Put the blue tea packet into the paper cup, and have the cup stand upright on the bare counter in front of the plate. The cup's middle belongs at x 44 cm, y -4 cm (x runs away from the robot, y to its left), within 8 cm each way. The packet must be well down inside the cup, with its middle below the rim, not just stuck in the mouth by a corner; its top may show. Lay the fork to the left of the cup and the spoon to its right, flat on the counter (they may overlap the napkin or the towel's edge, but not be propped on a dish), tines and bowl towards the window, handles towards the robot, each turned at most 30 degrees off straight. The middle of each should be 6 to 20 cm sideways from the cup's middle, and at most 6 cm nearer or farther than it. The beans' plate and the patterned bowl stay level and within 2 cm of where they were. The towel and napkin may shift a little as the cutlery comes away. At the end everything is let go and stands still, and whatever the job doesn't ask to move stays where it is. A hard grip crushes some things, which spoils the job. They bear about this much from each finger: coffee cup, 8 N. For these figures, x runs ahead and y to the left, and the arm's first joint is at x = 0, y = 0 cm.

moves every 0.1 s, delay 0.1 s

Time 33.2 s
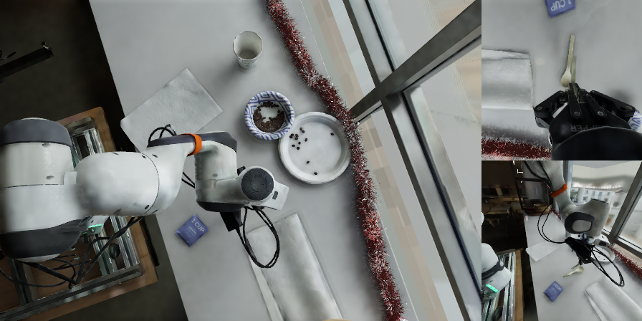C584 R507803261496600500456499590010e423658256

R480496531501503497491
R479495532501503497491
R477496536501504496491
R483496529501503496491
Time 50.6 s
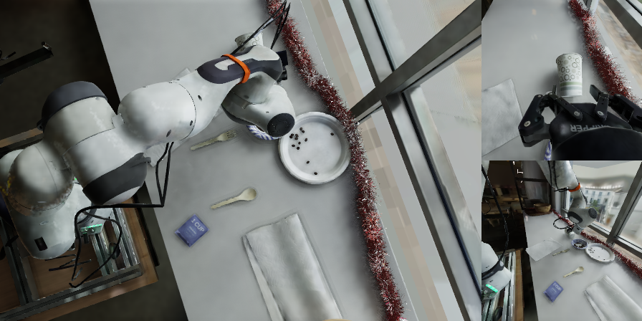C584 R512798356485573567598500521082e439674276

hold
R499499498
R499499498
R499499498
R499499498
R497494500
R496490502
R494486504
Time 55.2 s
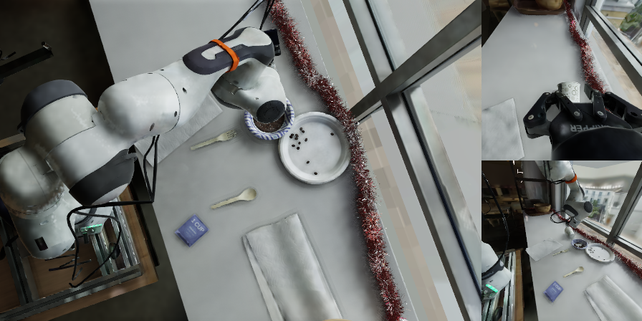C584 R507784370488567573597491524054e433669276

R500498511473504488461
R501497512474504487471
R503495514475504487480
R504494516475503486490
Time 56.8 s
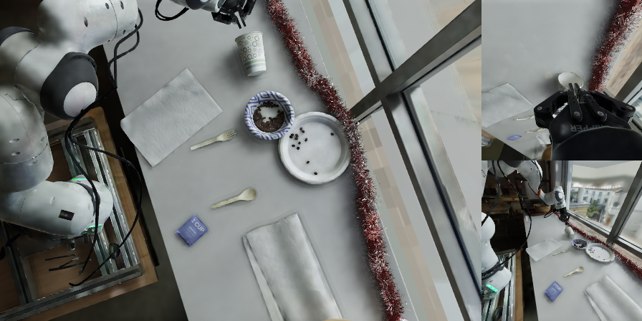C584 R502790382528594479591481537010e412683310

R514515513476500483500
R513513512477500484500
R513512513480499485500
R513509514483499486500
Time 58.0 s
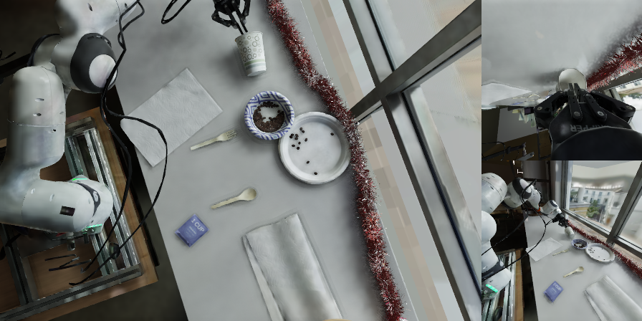C584 R503800381547564439587481546010e410717327

R509497511500498496500
R508496510501498497500
R507496510501498497500
R505498508
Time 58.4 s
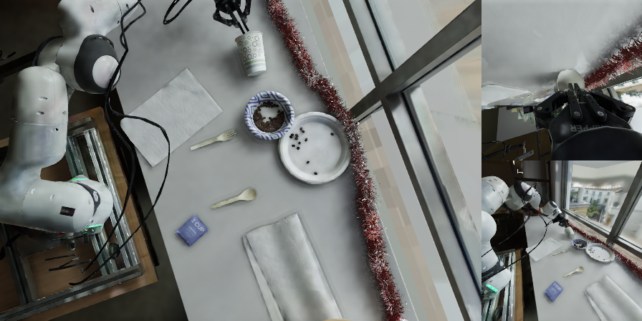C584 R505800382549562438586479547010e411720327

R502500507
R499502505
R498502503
R498501501
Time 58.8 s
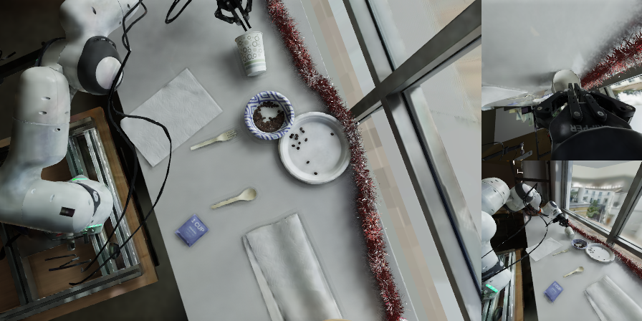C584 R506800384551561439585478548010e412722327

hold
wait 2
R502501494
R504503489
R506504484
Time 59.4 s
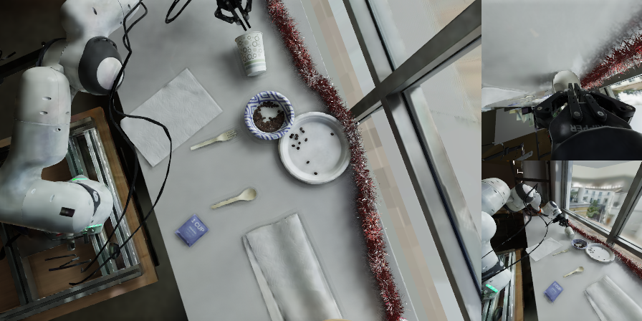C584 R506800384551562440585477548010e412722327

R507505481
R508505481
R507503480
R504501485
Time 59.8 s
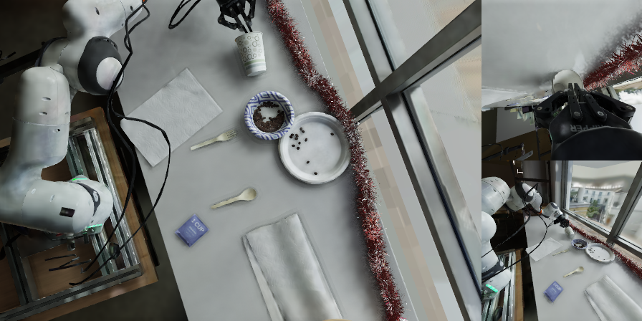C584 R508802379550560438585478547010e412721326

R501499489
R499492493
R498487495
R498483493504500502500
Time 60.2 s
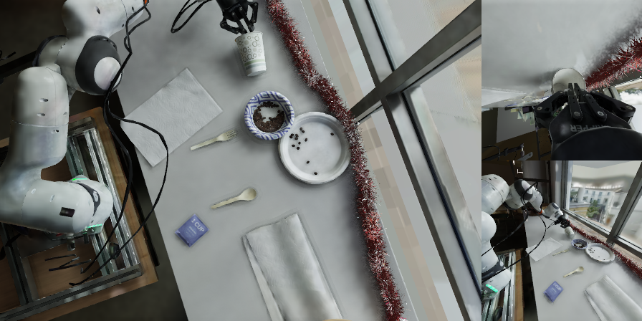C584 R510803377550561438585478547010e412718326

R499481490507501504500
R500481486510502506500
R499482482511503507500
R498485480512503509500
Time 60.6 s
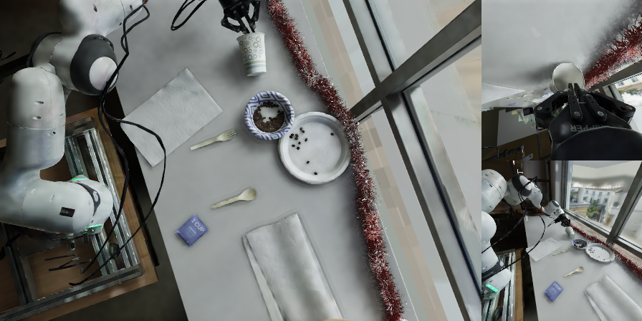C584 R511797376548564440586477545010e412712325

R495488479513503510500
R494491478513503511500
R492492478513503511500
R491493478513502512500
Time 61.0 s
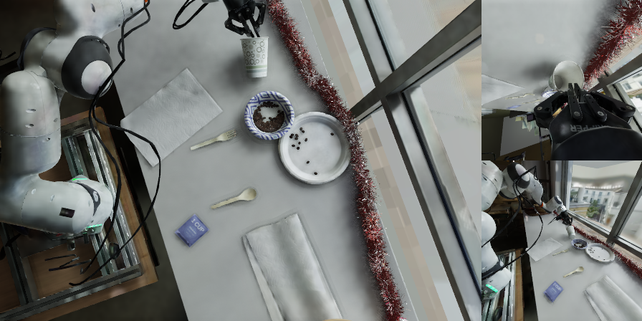C584 R513792371543571444589477539010e412702321

R491494478514502512500
R491495478514501512500
R491495477514501512500
R491496477514501512500
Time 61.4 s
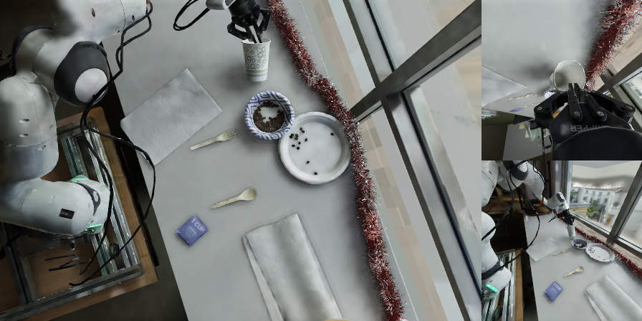C584 R514789366537578450592479534010e414693317

R491497476514501512500
R491498476514501512500
R491499476514500512500
R491500477514500512500
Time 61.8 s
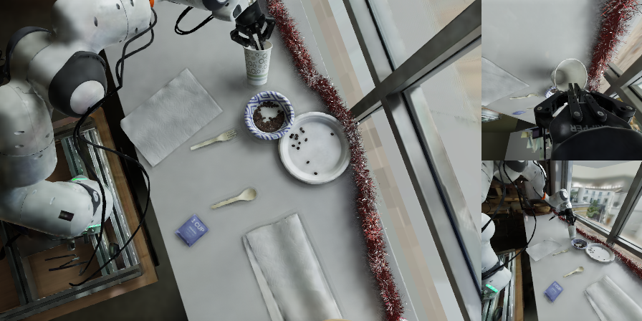C584 R516787360529585457594483530010e415685311

R491500477515500511500
R491501477515500511500
R491502477515500510500
R491503477514500510500
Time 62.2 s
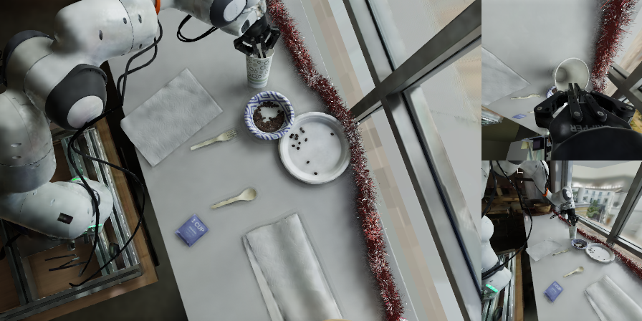C584 R517786354522591465595488527010e418679305

R491503477514500509500
R491504477515500509500
R492505477515500509500
R492506477515500509500
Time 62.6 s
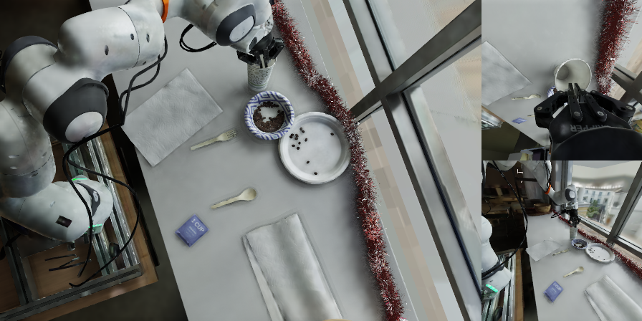C584 R518787348515595474597492525010e420675299

R493506478515500508500
R492505484512499506500
R491503490509499504500
R489493495507499502500
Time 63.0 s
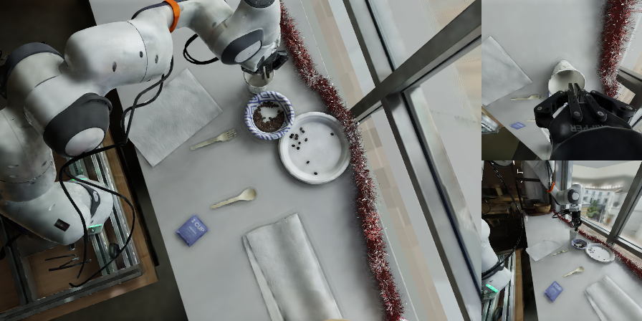C584 R519788343508598483597496524010e422672294

R489484499506499501500
R490472499505500501500
R490462496504500501500
R489470493503500502500
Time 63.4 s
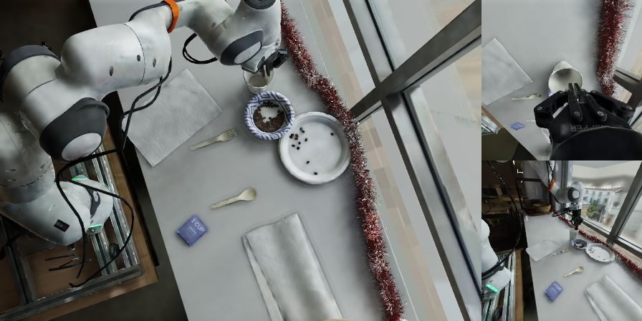C584 R519784344509599486597495524010e421670292

R490480492
R491492490
R492500490
R492503490
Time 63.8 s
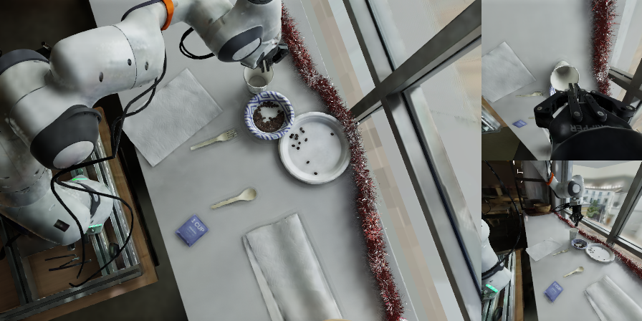C584 R518777344508599488597495523010e420667289

R492503490
R493502491
R495499494
R496498497
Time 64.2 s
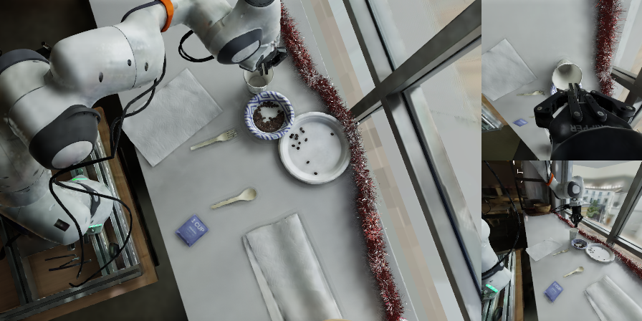C584 R517778342507599487597496524010e419667289

R498497500
R499498502
R500500502
R501501502
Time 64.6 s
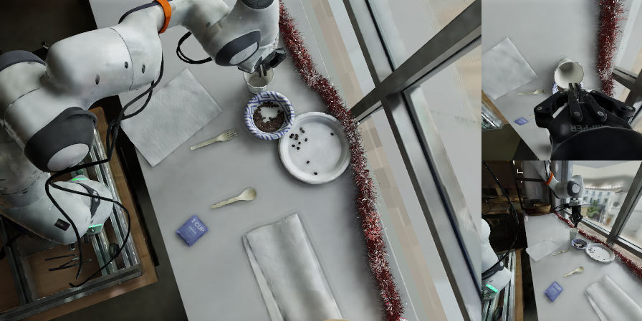C584 R516777341507599487597496524010e418666288

R501502502
R502502502
R502502502
R502502502
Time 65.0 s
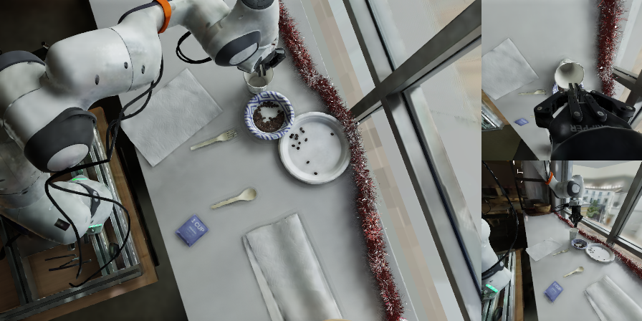C584 R515777341506599488597497524010e418666288

R502502501
R503501501
R505503498507498503540
R506505494514497506540
R508506488520496508540
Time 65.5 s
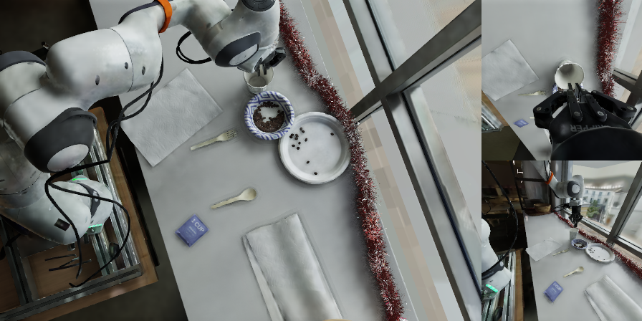C584 R515777342506599489597497525014e418666288

R508506484523496509540
R506503484524495510540
R503501487524495510540
R501500490524494510538
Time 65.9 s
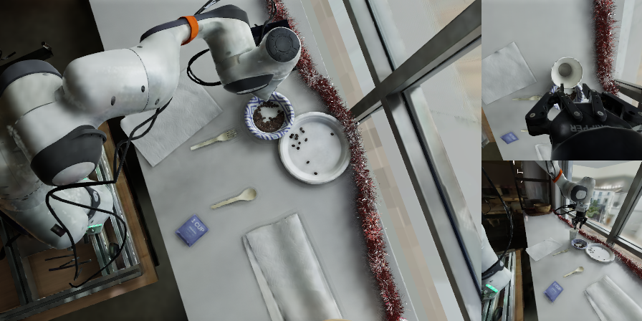C584 R519781337495599514596501528054e423666282

R499500492524494510529
R497502493524494511520
R497504493524493512510
R498507494524493512500
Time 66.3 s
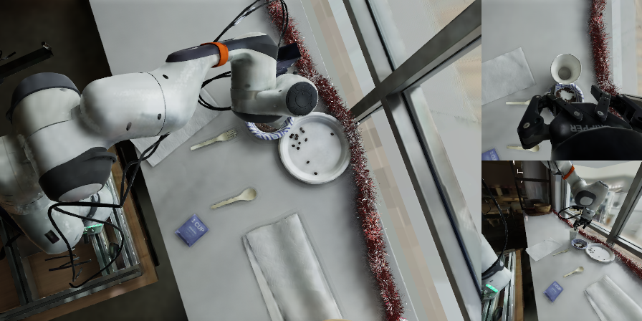C584 R521781333486592537594501533087e429666277

R501510496524493512500
R503512499524493512500
R505514501524493512500
R505515503525493513500
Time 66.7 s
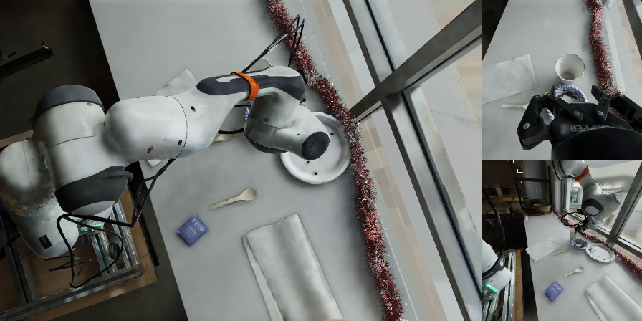C584 R520784330475578557592502538088e436670272

R504515504525493513500
R504511505518494510500
R504510506516495509500
R503507508515495508500
